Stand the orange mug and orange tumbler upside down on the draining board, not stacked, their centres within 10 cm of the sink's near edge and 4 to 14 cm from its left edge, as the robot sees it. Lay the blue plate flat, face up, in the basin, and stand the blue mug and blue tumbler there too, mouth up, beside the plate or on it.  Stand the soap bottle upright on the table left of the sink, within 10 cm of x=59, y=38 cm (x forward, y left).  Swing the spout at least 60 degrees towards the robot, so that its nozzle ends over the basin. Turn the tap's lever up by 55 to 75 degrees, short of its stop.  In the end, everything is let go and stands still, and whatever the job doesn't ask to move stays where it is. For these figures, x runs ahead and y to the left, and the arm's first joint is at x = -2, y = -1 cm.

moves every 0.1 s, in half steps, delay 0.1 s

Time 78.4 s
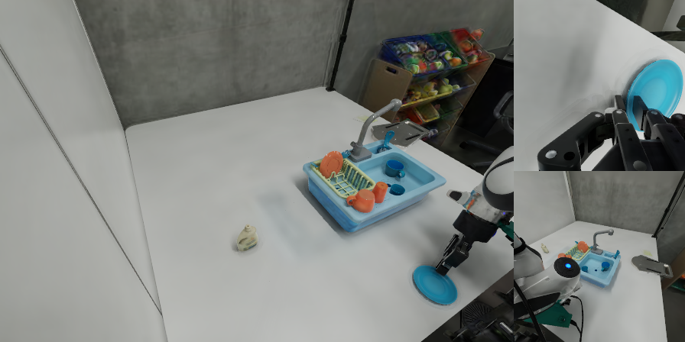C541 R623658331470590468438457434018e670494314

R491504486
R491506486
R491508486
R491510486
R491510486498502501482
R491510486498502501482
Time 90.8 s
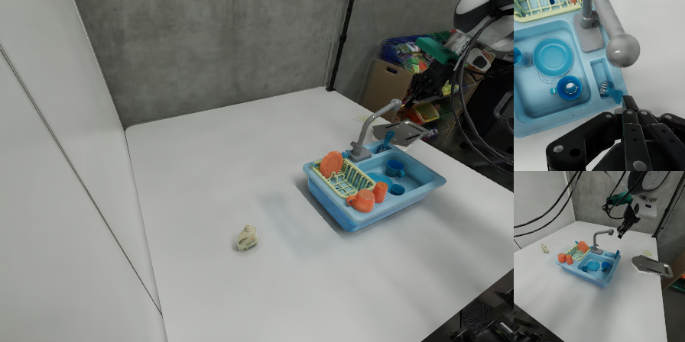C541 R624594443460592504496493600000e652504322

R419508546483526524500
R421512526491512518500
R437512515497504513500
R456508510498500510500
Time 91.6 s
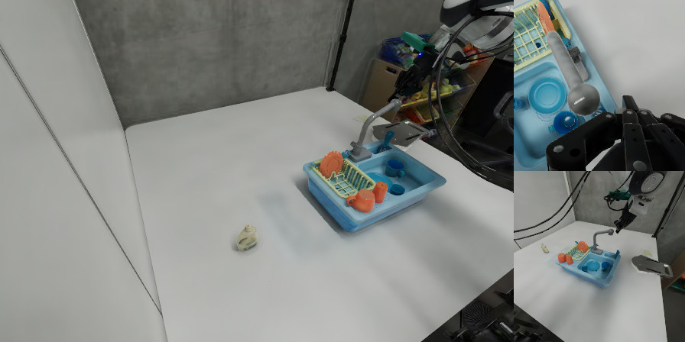C541 R614593448455589503508500600000e649515327

R487508506499498508500
R490508503
R494506502
hold
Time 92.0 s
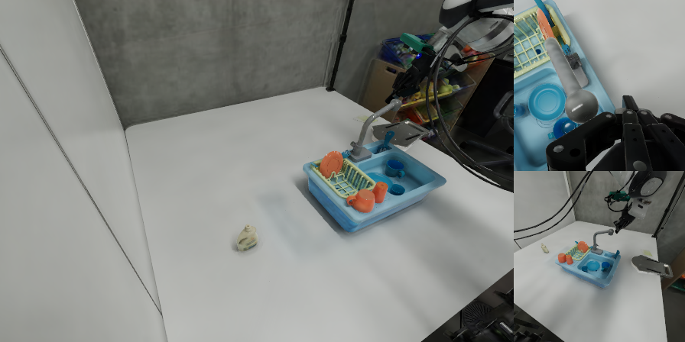C541 R612595448452588503508501600000e649516327

hold
R502496499
R502496499
hold
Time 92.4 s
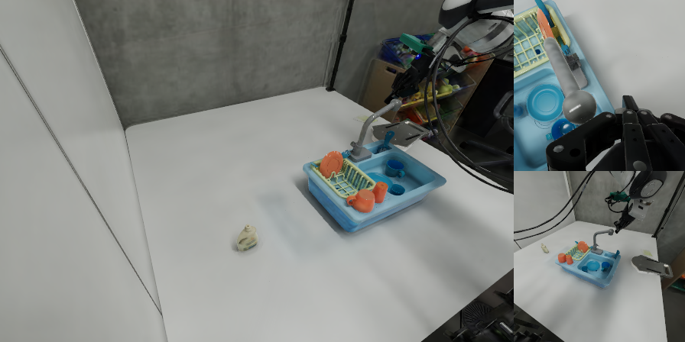C541 R612595449451587503507501600000e649518328

hold
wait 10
R502498483
R502494467500502497500
R507490448500504497500
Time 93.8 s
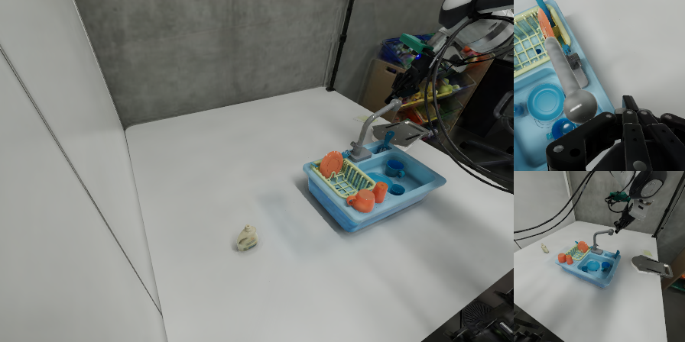C541 R612595448451587502506501600000e649517327

R514484437502508496500
R518482421502512496500
R521484408502516496500
R515486398503516495500
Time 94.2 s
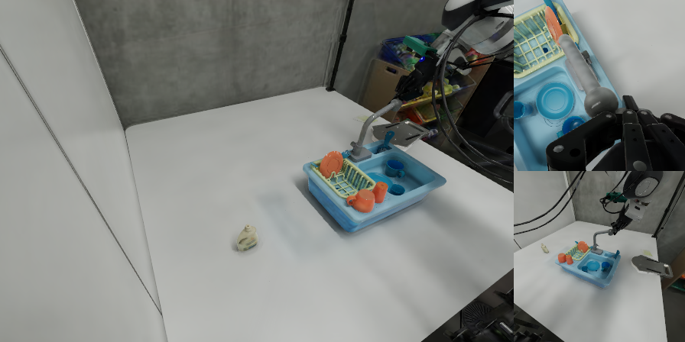C541 R613595442452588503510502600000e650506323

R508490390502516493500
R496490387502516493500
R486490388502518493500
R470488393502518493500
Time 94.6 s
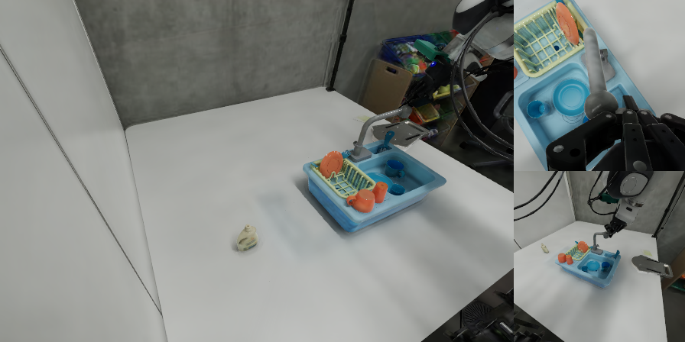C541 R615595430454589506517502598000e650491315

R461488398502520493500
R454488411502520493500
R451488424502518493500
R458486442503514495500
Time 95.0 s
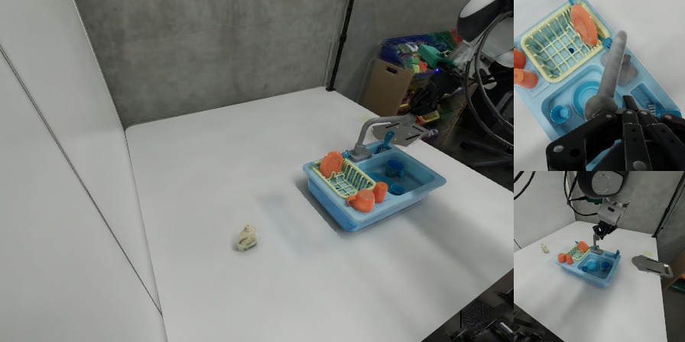C541 R611595418457590509525502597000e647481307

R465486457503512495500
R475488476503510497500
R483488488504508499500
R489490496504506499500
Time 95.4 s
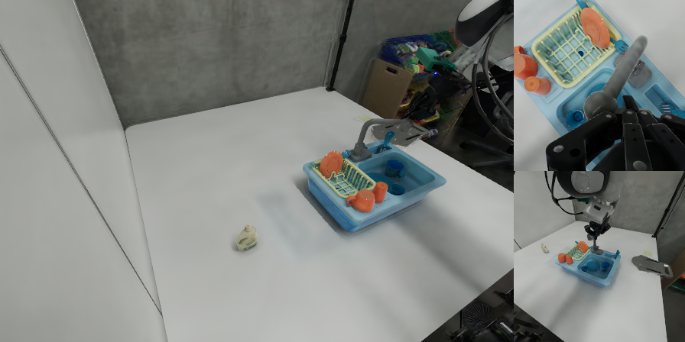C541 R607595411459591510528502596000e645477302

R489490499504504499500
R487490500504504499500
R488488502504504499500
R487490503
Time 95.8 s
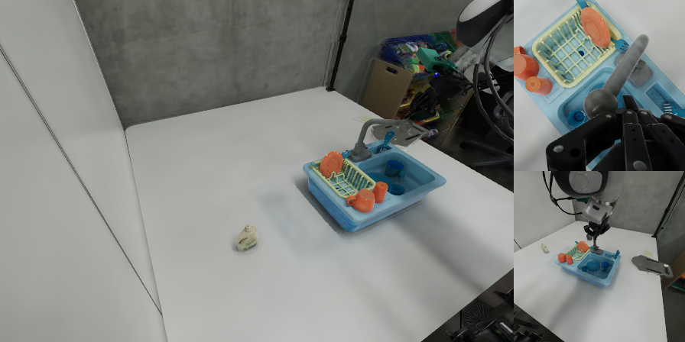C541 R607595411460591511530502596000e645477302

R488492502
R493496501
hold
hold
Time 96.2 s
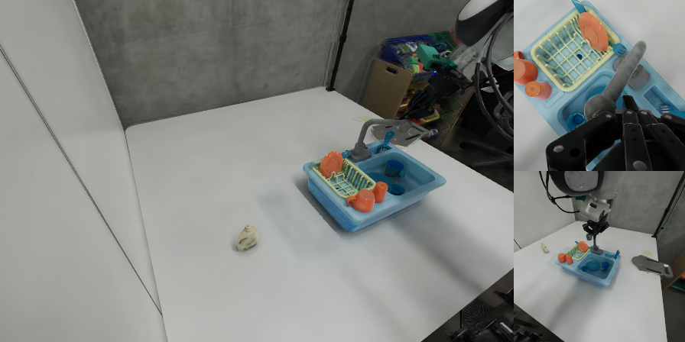C541 R606593411460591513531500595000e645476301

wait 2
R516498513497504503500
R533496525494506505500
R538500534480522514534
R536506538468536524534
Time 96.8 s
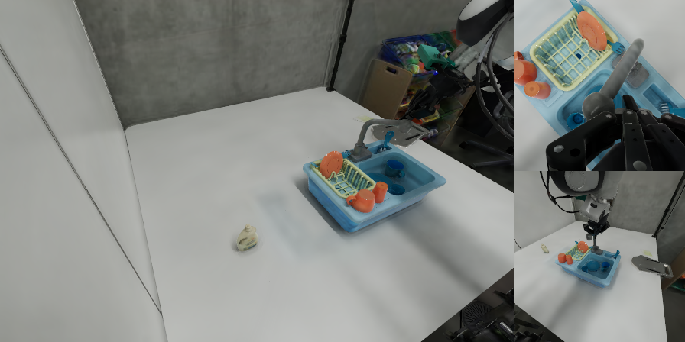C541 R608593412460591513535502594003e646476302

R526516538455548534531
R517526540449554539522
R510532541446558541512
R507534541444560543500
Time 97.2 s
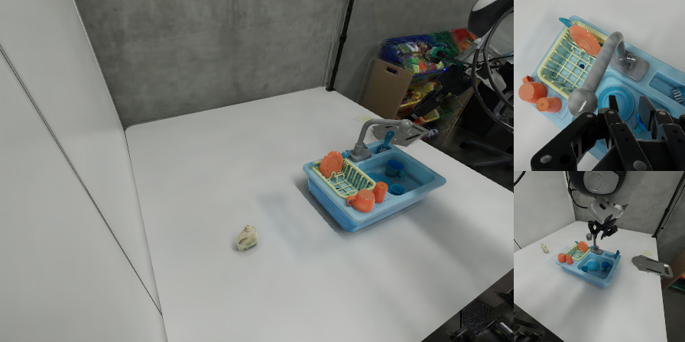C541 R612593414449586507554525580033e649479305

R500538538446562544500
R496540537449564544500
R488546533453566546500
R480550529458568547500
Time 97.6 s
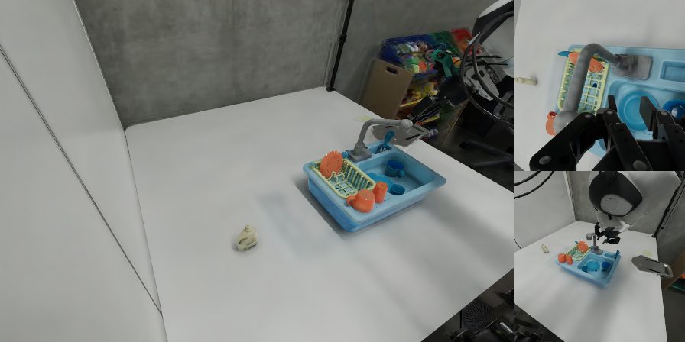C541 R612599417435575507568555548034e653486311

R470558527464570547500
R468568524469574544500
R463580517474578541500
R460586512478580539500
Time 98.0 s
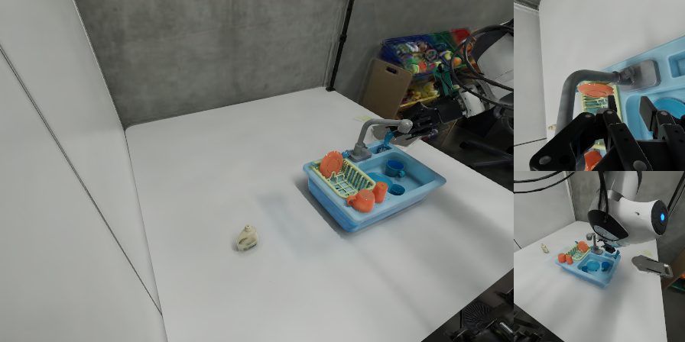C541 R608607420423561521564576511034e656491315

R459586507482578535500e506540526
R462586508485576533500e504546527
R475568510489560524500
R483554514492546519500
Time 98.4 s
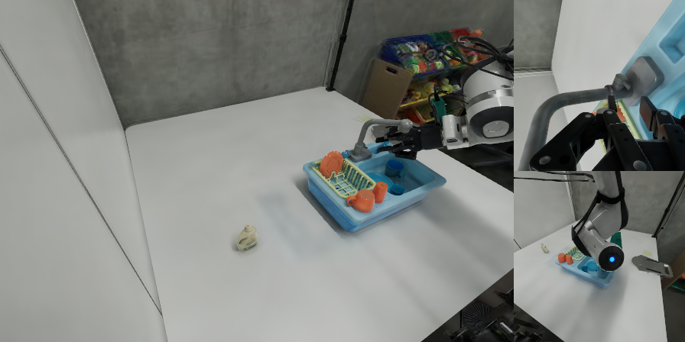C541 R601620420427551546546586478034e656496318

R495528519499526511500
R505510525504514505500
R510500525506506501500
R510496525507504499500
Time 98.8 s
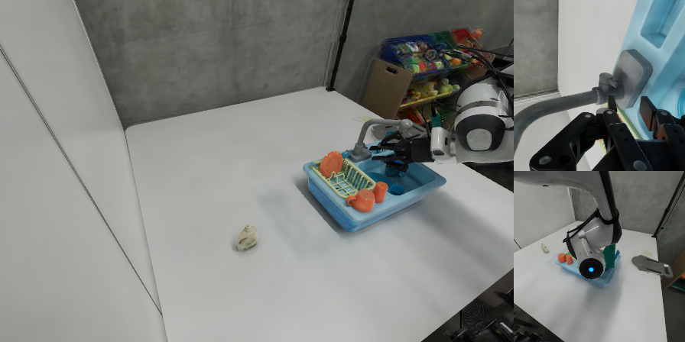C541 R598625419431548554536587467034e656499320

R509496524507502499500
R506496523507502499500
R505498522507502499500
R504502517
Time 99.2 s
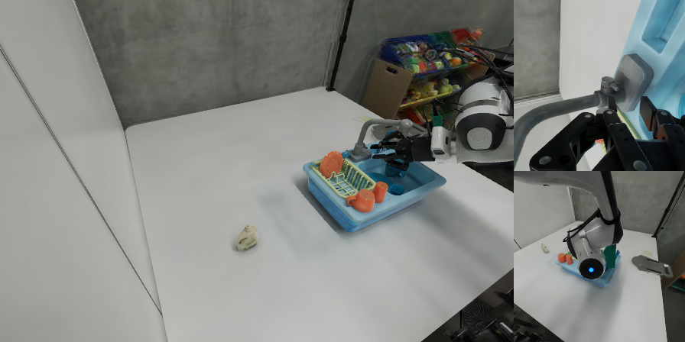C541 R599624420432548556536588469034e656499320

R500506510
R498508504
R498506501
hold
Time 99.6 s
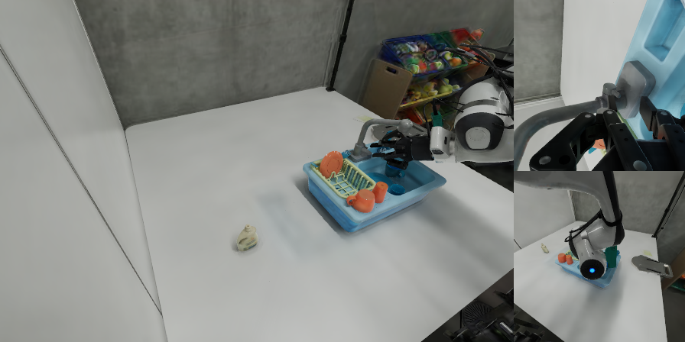C541 R600625422432547557536588470034e657500321

hold
R500496500
R500496500
R500496497
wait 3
R500498497
R500498497
R500498497
R500498497
R500498497
R500498497
R492496506497494500500
R483494514497490500500
R478494520497488500500
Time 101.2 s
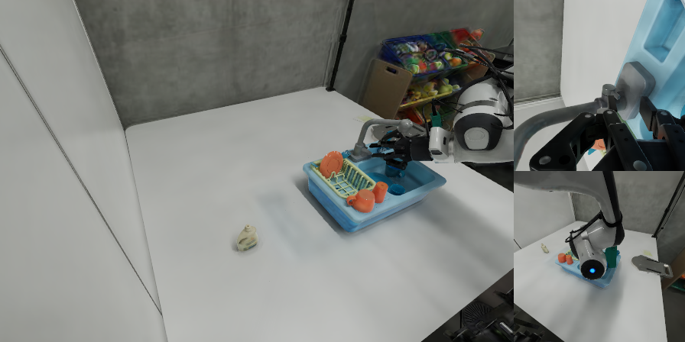C541 R599625422432547557536589470034e657501321

R475496526497490500500
R475502526497492500500
R475510526497494500500
R480516519
